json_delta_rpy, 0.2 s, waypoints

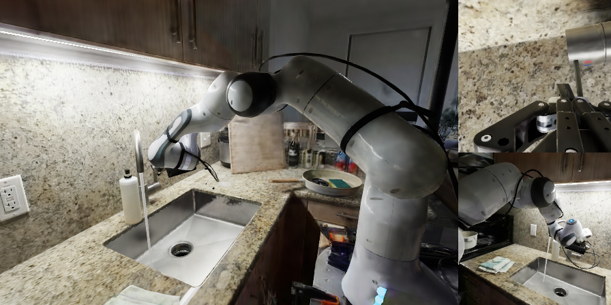R 843 -236 126, 68 -19 -70, 28 96 1, 0. Camera 122 516 474, 42 -88 -25, -90 -43 -1

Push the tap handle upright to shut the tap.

{"arm": {"position": {"x": -16.7, "y": -18.7, "z": 11.3}, "rotation": {"roll": -0.3, "pitch": 0.2, "yaw": 0.5}}}
